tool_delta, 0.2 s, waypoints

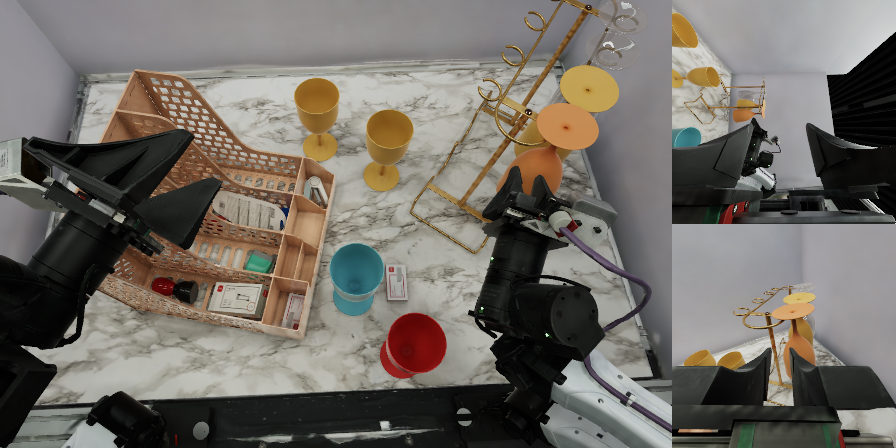R 248 492 278, 34 -21 91, 94 12 -32, 26. L -142 351 215, 46 -5 88, -2 -100 -5, 87. Camera 797, -1 92 40, 100 1 0

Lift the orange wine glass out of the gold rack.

R499510504516507490499 L500500500500500500501
